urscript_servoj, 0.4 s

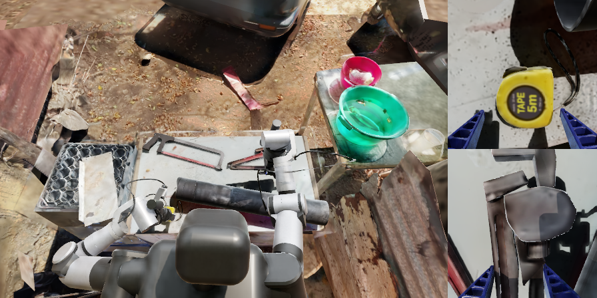R joints -64 -24 3 -54 -26 108 3, 474 -247 99, -5 -6 -100, -99 -10 5, 47. L joints -7 58 -22 -140 42 90 49, 253 240 57, 25 -5 -97, -22 -98 0, 77. Camera 23 -49 1208, 45 1 -89, 3 -100 0
servoj([-1.1117, -0.4241, 0.0496, -0.9399, -0.4541, 1.8891, 0.0606]) # right
rq_move(138) # right
servoj([-0.1159, 1.0182, -0.3910, -2.4423, 0.7256, 1.5736, 0.8465]) # left
rq_move(65) # left

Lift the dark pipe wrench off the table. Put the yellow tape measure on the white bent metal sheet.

rq_move(176) # right
servoj([-0.1245, 1.0075, -0.4557, -2.3845, 0.6815, 1.5175, 0.8503]) # left
rq_move(64) # left
